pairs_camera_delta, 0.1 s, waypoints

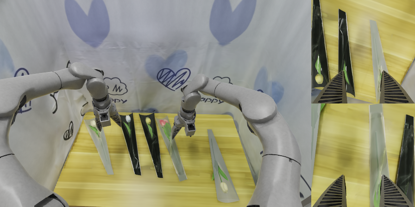R 145 182 1034, -2 66 75, -99 12 -12, 92. L -237 122 963, -3 62 78, -96 19 -18, 94. Camera 937, -1 -72 -70

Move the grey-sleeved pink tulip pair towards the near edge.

R: position x=-31 y=-10 z=+19 rotation rx=+0.2 ry=-0.6 rz=-0.1 grip=+1 | L: position x=-1 y=+1 z=+0 grip=+1
